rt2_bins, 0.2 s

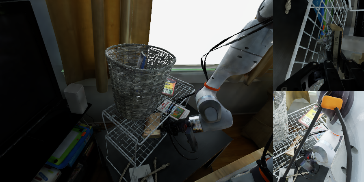R 396 137 248, 45 74 -50, 27 43 86, 17. Camera 22 457 869, 73 -31 -61, -35 -94 6

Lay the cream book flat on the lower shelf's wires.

0 128 129 128 127 128 127 90
